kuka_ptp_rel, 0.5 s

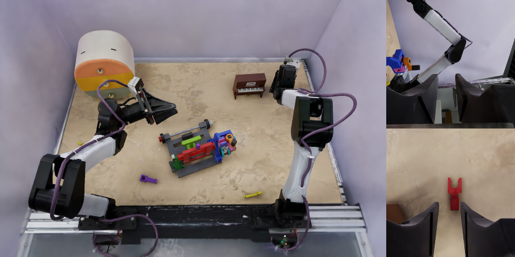R joints -5 125 81 9 14 9, 562 -390 42, 76 -31 -57, -37 -93 1, 31. L joints -13 80 36 54 54 -98, 294 74 286, 38 -92 9, -2 9 100, 25. Camera -162 13 966, 49 -1 -87, -1 -100 0

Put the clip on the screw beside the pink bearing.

R: PTP_REL {A1 -0.04, A2 1.72, A3 -0.88, A4 4.42, A5 0.62, A6 -1.15}
R: GRIP(30.8)
L: GRIP(26.3)
